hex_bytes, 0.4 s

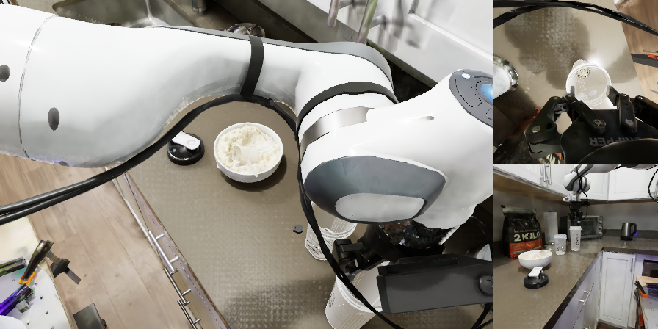R 187 530 214, 0 100 0, -99 0 -11, 64. Camera 728, 0 78 62, 100 -1 0

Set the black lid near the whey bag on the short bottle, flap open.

71A9166F67FC7CB7414B3
